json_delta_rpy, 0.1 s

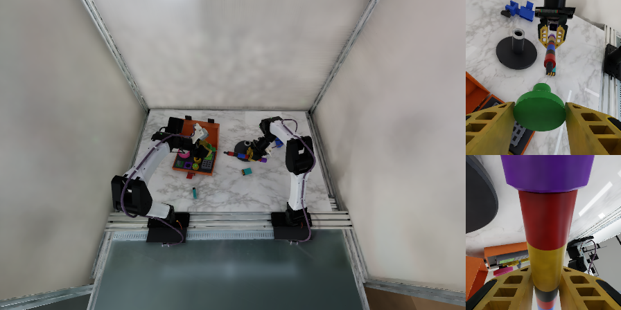R 308 -101 105, -37 60 -70, -93 -25 28, 22. L 291 108 224, 14 -82 -55, -90 -34 27, 46. Camera -172 13 969, 50 -2 -87, -1 -100 2

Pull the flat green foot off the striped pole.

{"right": {"position": {"x": -0.3, "y": 0.1, "z": 0.0}, "rotation": {"roll": 0.2, "pitch": 0.1, "yaw": 0.2}, "grip": 0.00}, "left": {"position": {"x": 0.6, "y": 0.9, "z": -0.4}, "rotation": {"roll": -0.1, "pitch": 0.2, "yaw": 0.2}, "grip": 0.46}}
